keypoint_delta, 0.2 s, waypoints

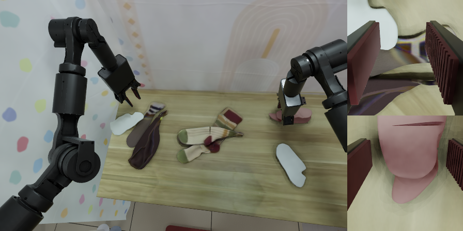R 342 772 362, 24 96 12, 1 12 -99, 58. L -244 703 426, 2 100 2, 67 -3 74, 36. Camera 807, -10 89 44, 99 11 0

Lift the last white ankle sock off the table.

R500497500498499505498500496 L502539489500500495505500503
